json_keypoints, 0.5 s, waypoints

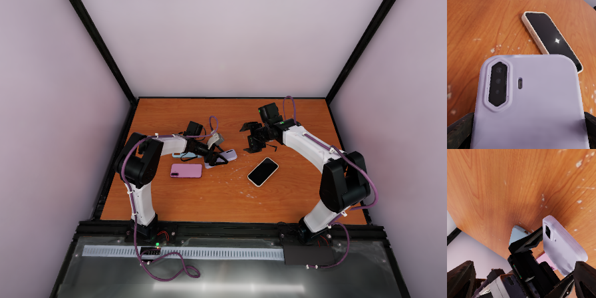R 361 -70 142, 30 57 -77, -85 -19 -48, 75. L 323 19 57, -7 -87 -49, -85 -20 48, 75. Camera -118 0 851, 52 2 -85, 2 -100 -2
{"right": {"points": [325.2, -138.0, 233.6, 401.9, -60.6, 164.5, 320.8, -79.1, 118.8]}, "left": {"points": [332.0, 123.0, 115.4, 282.7, 9.1, 79.7, 364.0, 28.1, 33.9]}}

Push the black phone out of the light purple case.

{"right": {"points": [340.1, -123.4, 200.8, 356.4, -58.9, 96.4, 296.2, -72.1, 97.0]}, "left": {"points": [296.5, 94.6, 124.4, 266.7, 1.8, 49.4, 320.5, 4.5, 44.2]}}
